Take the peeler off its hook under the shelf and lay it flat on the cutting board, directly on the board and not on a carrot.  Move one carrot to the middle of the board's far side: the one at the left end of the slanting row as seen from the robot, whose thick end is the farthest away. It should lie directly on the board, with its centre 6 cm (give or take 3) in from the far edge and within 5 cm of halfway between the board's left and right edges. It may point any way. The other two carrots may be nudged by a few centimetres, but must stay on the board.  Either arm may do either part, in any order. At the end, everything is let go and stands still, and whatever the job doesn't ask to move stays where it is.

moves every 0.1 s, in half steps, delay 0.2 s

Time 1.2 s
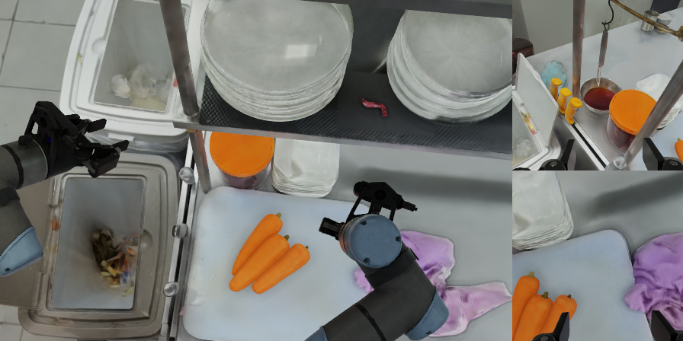C572 R547806320506597522592503461074 L440777366564559549566489426061

R344638555476532511494 L612550653533568469489
R348636554477532509493 L598546634528558474492
R349634552477532509494 L584540616524550477493
R368616546481528508495 L557528581517534484500
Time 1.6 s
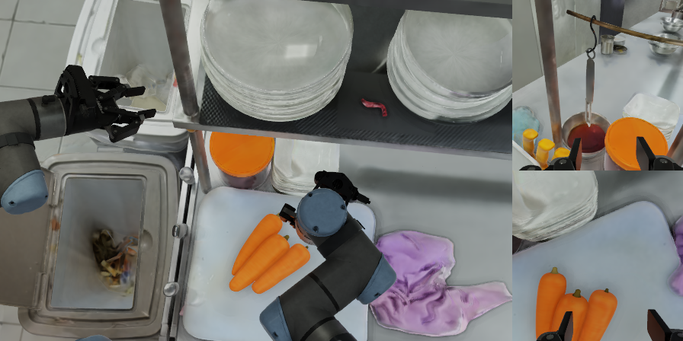C572 R529822327504599511586503448069 L453783385583544533540494408051

R387600538483524507500 L537518552510522490500
R422570528489516506500 L520510529507512495500
R449546518493510504500 L509506515504506497500
R471526510496506503500 L505502507
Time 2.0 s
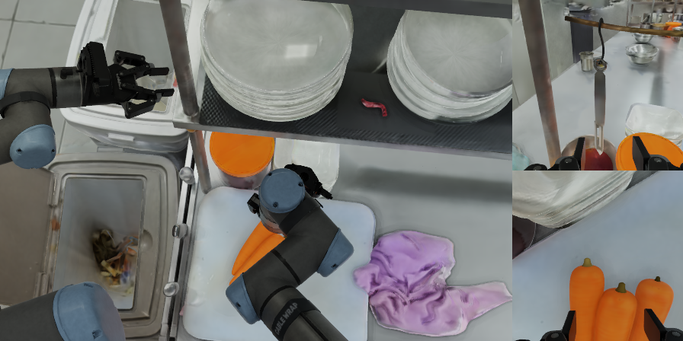C572 R513836332501600503579501438064 L461787395591535522524499403046

R485512505 L503502504
R492506502
R494502501
hold
